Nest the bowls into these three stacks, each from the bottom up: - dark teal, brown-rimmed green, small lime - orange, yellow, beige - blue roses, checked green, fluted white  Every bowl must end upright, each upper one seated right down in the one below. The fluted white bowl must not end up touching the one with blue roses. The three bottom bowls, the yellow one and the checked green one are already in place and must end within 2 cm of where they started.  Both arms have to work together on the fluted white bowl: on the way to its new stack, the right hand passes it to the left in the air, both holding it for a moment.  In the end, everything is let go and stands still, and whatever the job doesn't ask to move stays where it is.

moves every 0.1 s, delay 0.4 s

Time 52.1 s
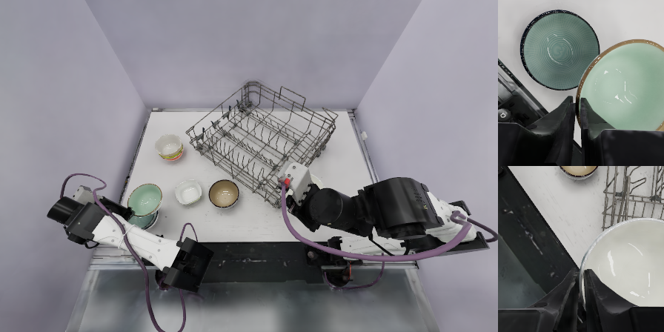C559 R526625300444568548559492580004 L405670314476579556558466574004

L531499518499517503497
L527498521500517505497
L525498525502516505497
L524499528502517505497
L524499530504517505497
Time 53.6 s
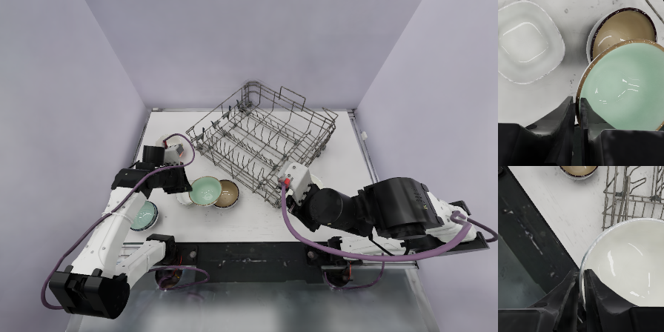C559 R526625300444568548559492580004 L452674338533583545594468490004

L523520520509516500497
L515517514508511500497
L508521508506507500497
L504524503504504500497
L502526501503503500497
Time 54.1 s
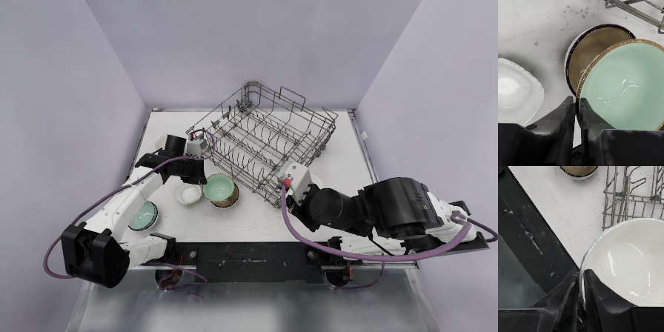C559 R526625300444568548559492580004 L462678346544581538589468466004

L502521500
L502517501
L502514502
L501516500
L501515498
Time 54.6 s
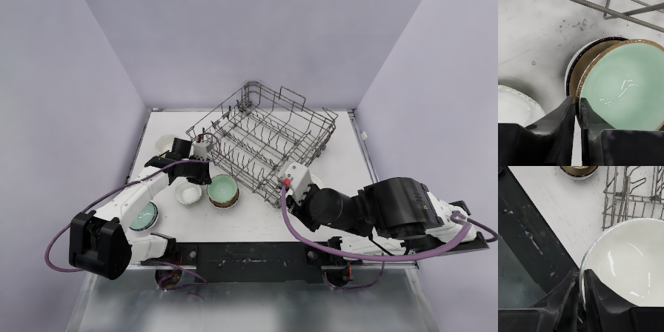C559 R526625300444568548559492580004 L465685348547580538586469459004

L500514498
L501514499
L501515498
L500516497
L500513497
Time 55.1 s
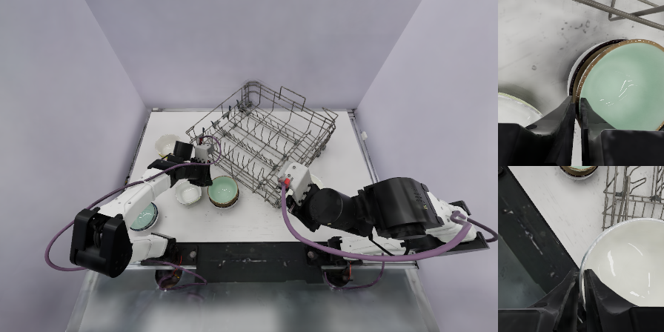C559 R526625300444568548559492580004 L465688349547579539585470458004

L500509498
L500507498
L500507497
L500507497
L500507498
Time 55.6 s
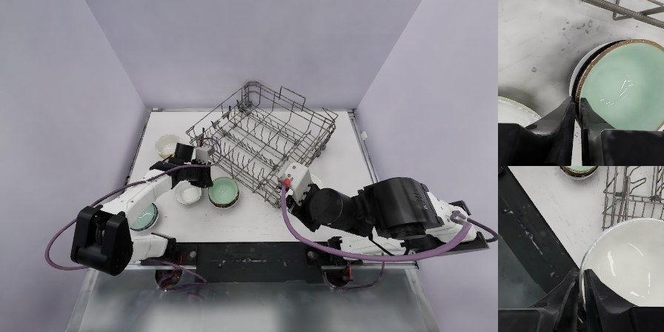C559 R526625300444568548559492580004 L465691349548579539585470458004

L500506498
L500503499
hold
hold
hold
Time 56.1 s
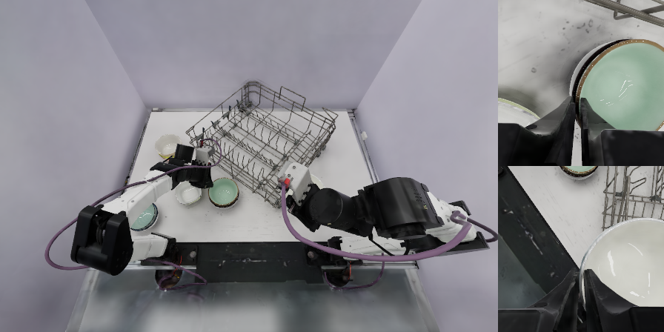C559 R526625300444568548559492580004 L465692349548579539585470457004

hold
hold
L499500500500499501518
L499500500500499501518
L499500500500499501516
L498501499
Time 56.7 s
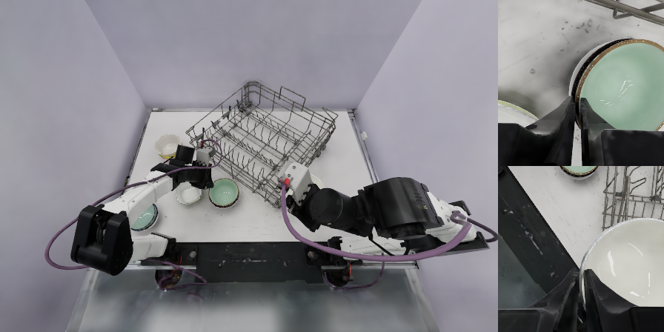C559 R526625300444568548559492580004 L466692349548578539585470456004

L497501498
L497501498
L497501498
L495485503500499501500
L493469508502500501500
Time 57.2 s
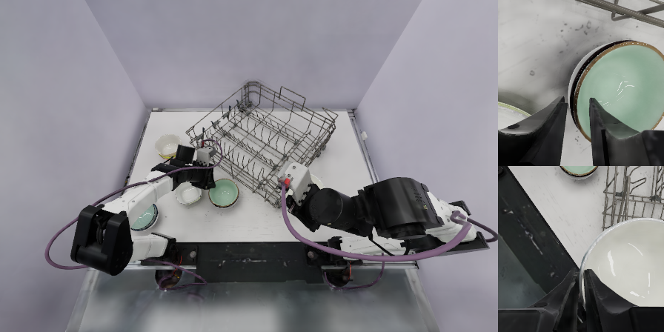C559 R526625300444568548559492580004 L466692349548578540585470456021

L489460505504504504500
L486457501507508507500
L481472489507512511507
L477487479506515515507
L476501476506517518508
L476508477508518518500
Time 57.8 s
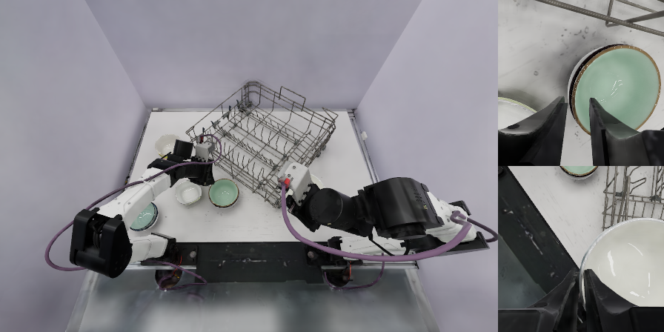C559 R526625300444568548559492580004 L465682351548576543584474452021

L476518476508519519500
L477526475507518518500
L482523481505514515500
L486520487505513512500
L489517491505511510500
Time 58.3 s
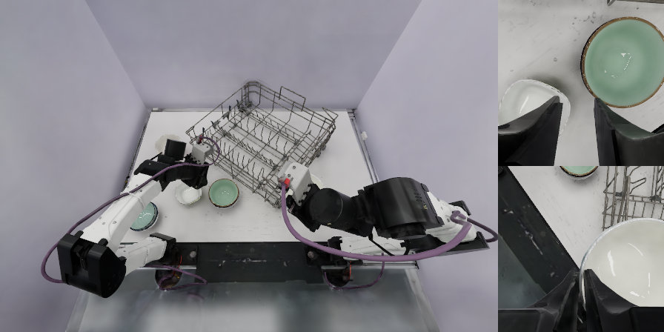C559 R526625300444568548559492580004 L458679344543578545577494437030

L490518492505510509500
L492515495505509508500
L495510499505508506500
L496508501504507505500
L496508501504506504500
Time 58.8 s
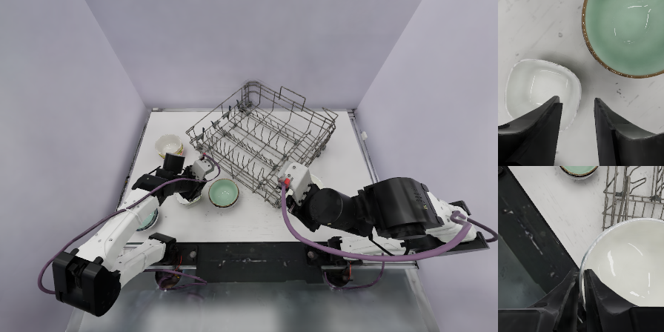C559 R526625300444568548559492580004 L453687337538582543567507426030

L496510500504506504500
L496510499504506504500
L497508500503504503500
L498505501502503502500
L499503502501502502500
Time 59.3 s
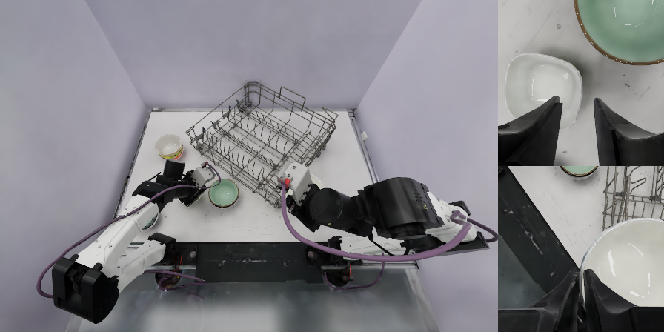C559 R526625300444568548559492580004 L451690336537582544561514422030

L499502502
L499502502
L500503502
L500502502
L500502501
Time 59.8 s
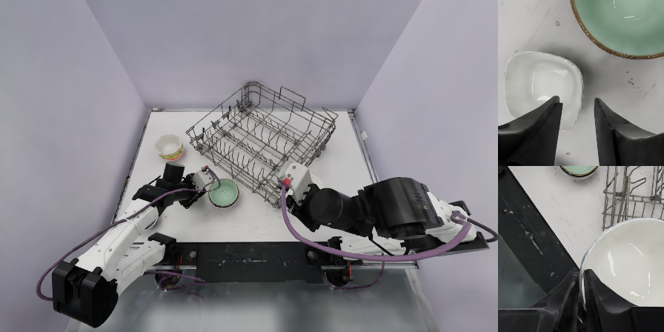C559 R526625300444568548559492580004 L451691336537581545559517421030

L500502500
hold
hold
hold
L500508499
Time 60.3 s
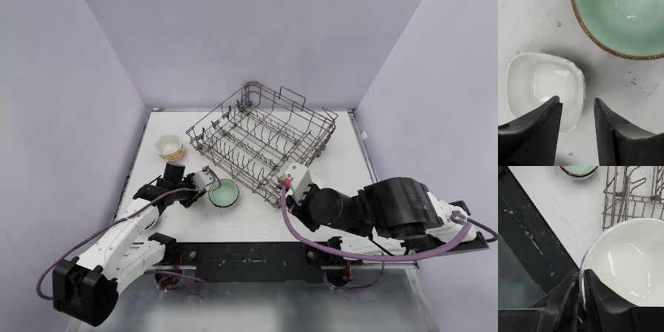C559 R526625300444568548559492580004 L451691336537581545558518421030

L500514498501500500500
L500518498
L500515500
L501509504
L501506505503500499500
L501505504
L500506503
